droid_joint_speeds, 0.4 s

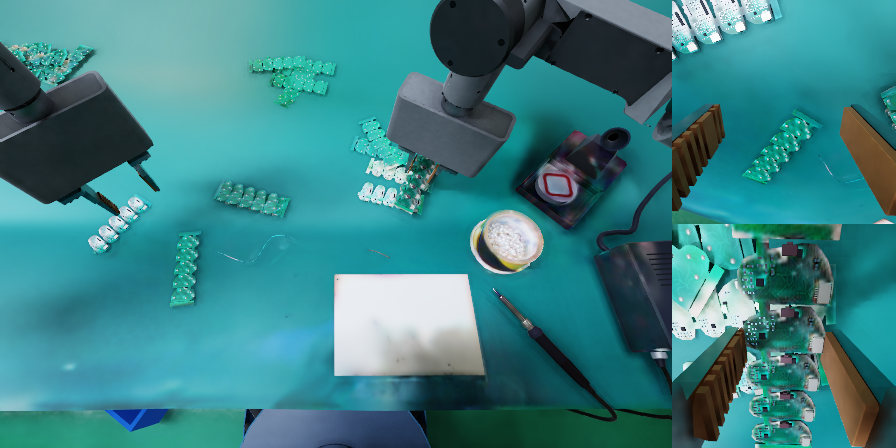R joints 36 97 -44 -90 -88 -100, 592 -135 47, 5 3 -100, -48 -88 -5, 33. L joints -46 57 -82 -106 97 -89, 522 288 89, -8 -8 -99, 62 -78 2, 53. Base. Head 0 66. Camera 303 3 482, 41 0 -91, 0 -100 0

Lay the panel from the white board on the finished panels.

[-0.09, 0.13, 0.27, -0.06, 0.06, -0.19, 0.60, 0.15, 0.78, 0.59, 0.28, -0.13, -1.06, 0.24, 0.000, 0.000, 0.000, 0.00, 0.00]
